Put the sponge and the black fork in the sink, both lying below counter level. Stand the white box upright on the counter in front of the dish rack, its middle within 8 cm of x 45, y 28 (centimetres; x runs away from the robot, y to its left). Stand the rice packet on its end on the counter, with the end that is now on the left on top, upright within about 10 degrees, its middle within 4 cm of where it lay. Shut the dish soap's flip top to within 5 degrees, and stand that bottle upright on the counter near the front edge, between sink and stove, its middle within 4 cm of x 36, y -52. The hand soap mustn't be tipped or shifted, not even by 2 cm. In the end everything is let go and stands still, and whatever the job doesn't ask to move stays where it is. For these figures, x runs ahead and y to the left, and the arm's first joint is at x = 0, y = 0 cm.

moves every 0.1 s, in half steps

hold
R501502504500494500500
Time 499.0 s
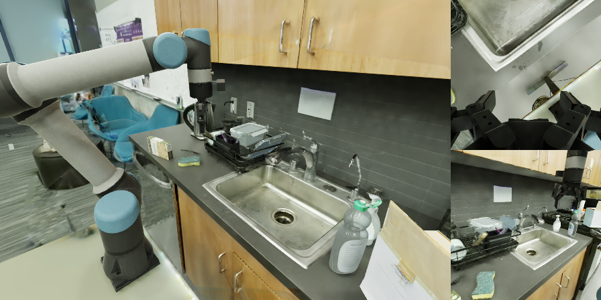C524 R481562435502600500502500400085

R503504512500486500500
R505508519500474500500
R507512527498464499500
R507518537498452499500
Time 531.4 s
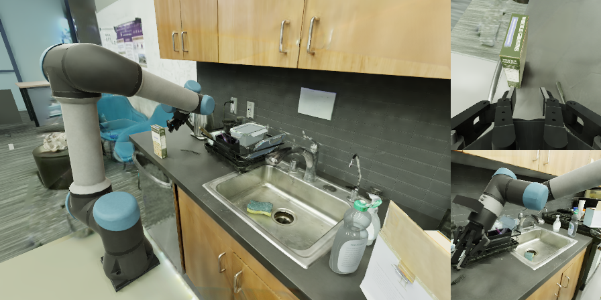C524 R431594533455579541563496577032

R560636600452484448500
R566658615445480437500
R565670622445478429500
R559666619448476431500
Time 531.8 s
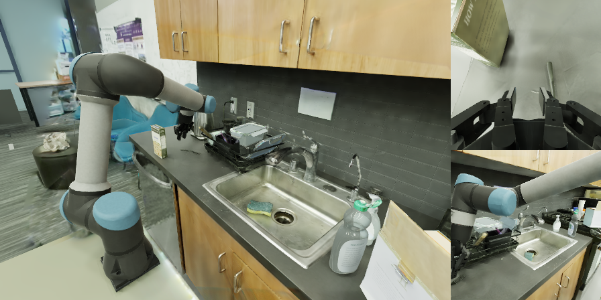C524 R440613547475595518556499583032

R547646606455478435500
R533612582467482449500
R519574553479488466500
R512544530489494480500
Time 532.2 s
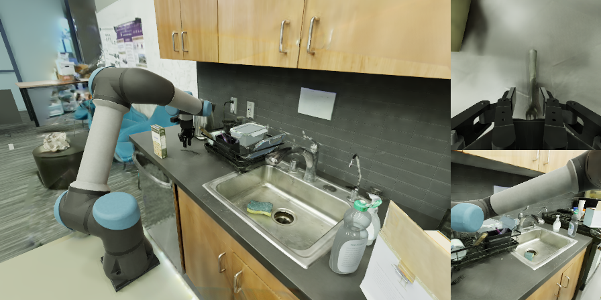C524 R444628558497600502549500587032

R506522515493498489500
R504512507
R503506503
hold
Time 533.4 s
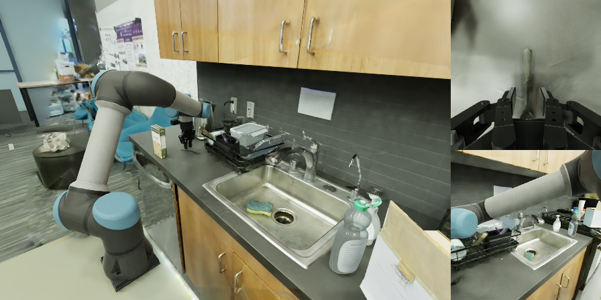C524 R445631559500600499549500587032

R496536499
R496534499
R498526499
R500518498
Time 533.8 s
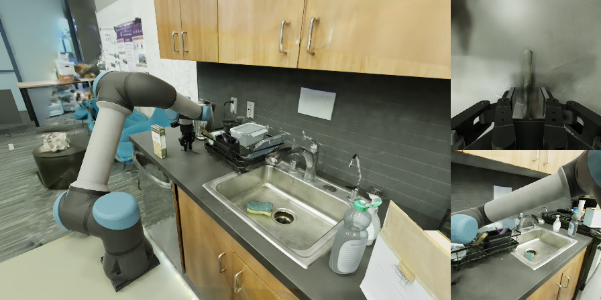C524 R445635559501600500549500587032

R500512498
R500508498
R501504498500498502468
R501502498500498502468
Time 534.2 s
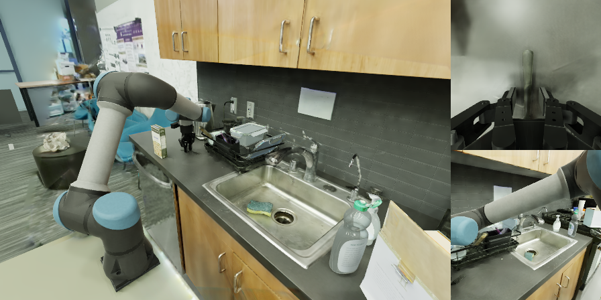C524 R445636559500600499548500588032

R501500498500498502468
R503498497
R504494499500500500478
R505490495500500500491
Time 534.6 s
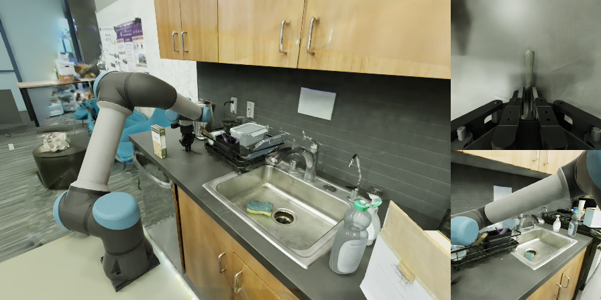C524 R445636559500600500548500588009

R504466484500502500491
R504442474500502500491
R503416439501504498491
R503398406501504498491
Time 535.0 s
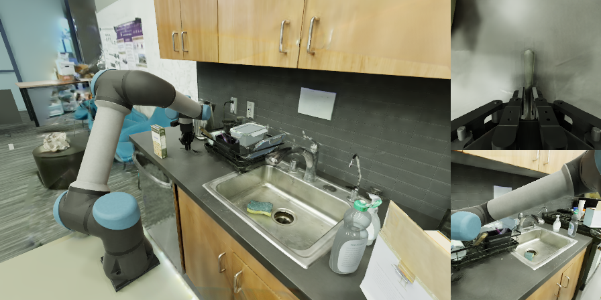C524 R445633557500600500548500588009

R506388377503506495491
R507384356503508495491
R506410383503506495491
R509410378503506495491
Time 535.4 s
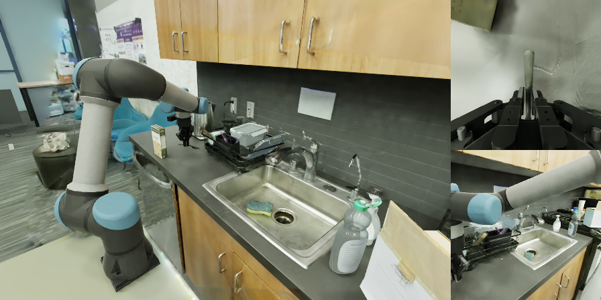C524 R445620543501600501550499586009

R509410372503506495491
R515402360505508495491
R518394349504508493491
R516416381503506495491
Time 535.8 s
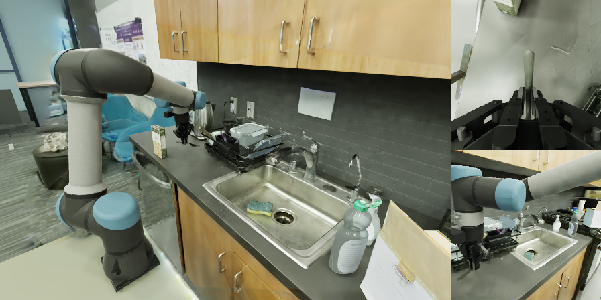C524 R447609526503600502553497585009

R521414379503506495491
R527410376503508495491
R536402363504508493491
R544394353504510493491
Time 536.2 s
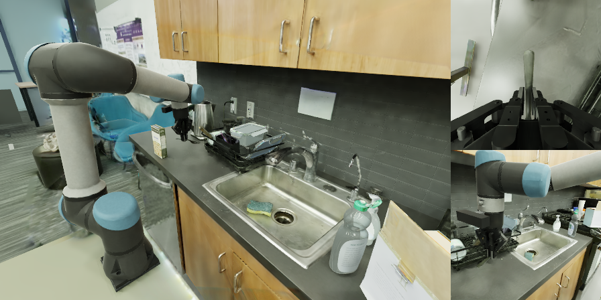C524 R450599511505600503555494583009

R537416384503508495491
R541414383503508495491
R544412380503508495491
R551404368502508493491
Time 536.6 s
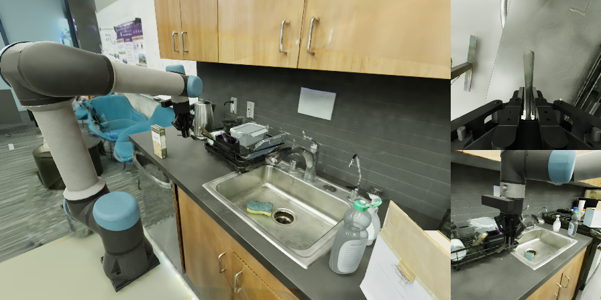C524 R455588496507600504558492581009

R557396358504508493491
R544418388502506493491
R545416384503506495491
R549412381503508495491
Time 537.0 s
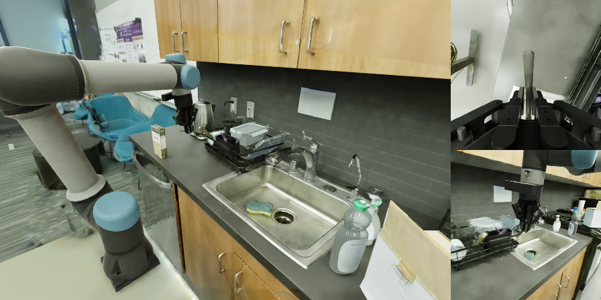C524 R460579483509599505559490580009

R556404370502508493491
R560398361504510493491
R547418391503508495491
R539428408503506495491
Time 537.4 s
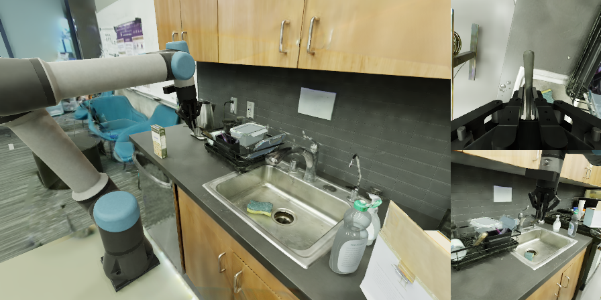C524 R468568467512599506562488578009

R533440424503504495491
R522454447
R514466464
R507476480
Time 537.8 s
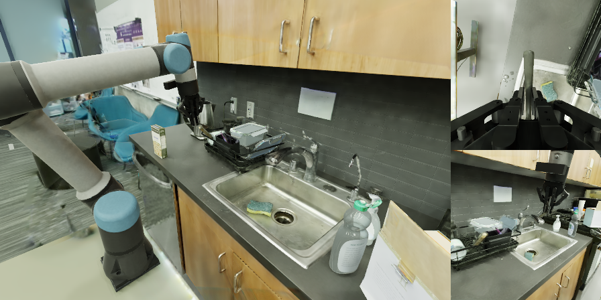C524 R471563460513599507563487577009

R503484489
R500488494
R501490496
R500490498
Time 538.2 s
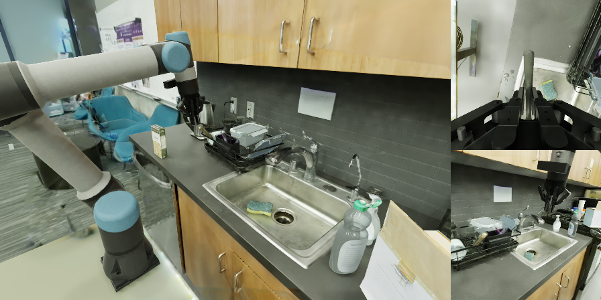C524 R471562459513599507563486577009

R500492498
R500496500
hold
hold
